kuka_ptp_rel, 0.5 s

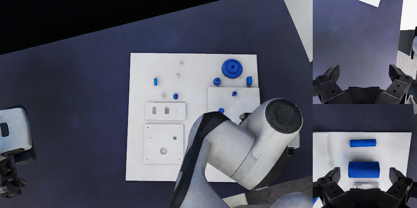R joints -59 -50 92 -174 86 130 12, 250 -248 50, 0 0 -100, -95 30 0, 85. L joints 0 -40 1 -154 0 112 45, 325 256 304, -3 -1 -100, -100 -1 3, 85. Camera 166 19 990, 27 -8 -96, -28 -96 0

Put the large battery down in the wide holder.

R: PTP_REL {A1 -0.29, A2 -0.16, A3 0.45, A4 0.04, A5 0.44, A6 -0.12, A7 -0.25}
